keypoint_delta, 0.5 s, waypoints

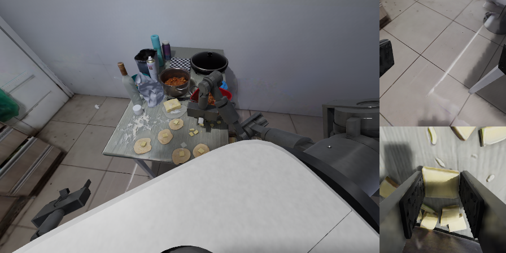R 78 668 497, 5 99 14, -97 1 23, 30. L -584 738 129, -34 65 68, 89 0 45, 94. Base. Head -27 55. Camera 715, 0 82 57, 100 0 0

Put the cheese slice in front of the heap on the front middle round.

R492489495492502500501500499 L500500500500500500500500500 B500500501 E501500
